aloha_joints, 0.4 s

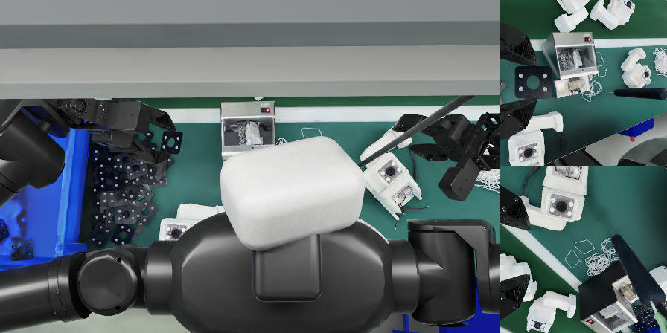R joints -9 -122 42 -130 12 -26 11, 271 -290 227, 20 47 -86, 55 67 50, 62. L joints 81 78 82 -147 36 28 -65, 249 202 304, -6 -56 -82, -98 18 -4, 44. Camera 43 42 1270, 16 0 -99, -1 -100 0
[1.413, 1.361, 1.435, -2.568, 0.626, 0.488, -1.140, 0.48, -0.149, -2.132, 0.727, -2.274, 0.218, -0.458, 0.184, 0.67]

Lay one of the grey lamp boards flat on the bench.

[1.456, 1.040, 1.495, -2.565, 0.300, 0.253, -1.433, 0.36, 0.038, -2.084, 0.536, -2.603, 0.074, 0.202, 0.664, 0.67]
